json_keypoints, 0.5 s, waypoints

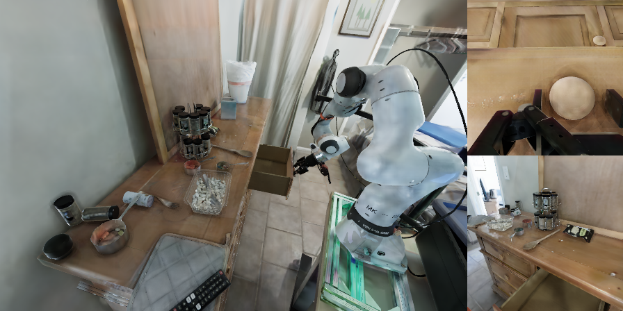R 315 -444 104, 64 16 -75, -24 97 0, 68. Camera 238 599 817, 37 -75 -55, -88 -47 6
{"arm": {"points": [238.2, -462.6, 193.9, 325.4, -486.5, 103.5, 304.6, -400.9, 103.7]}}

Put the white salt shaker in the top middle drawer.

{"arm": {"points": [227.1, -439.4, 290.1, 304.5, -461.3, 190.8, 284.3, -376.0, 195.0]}}
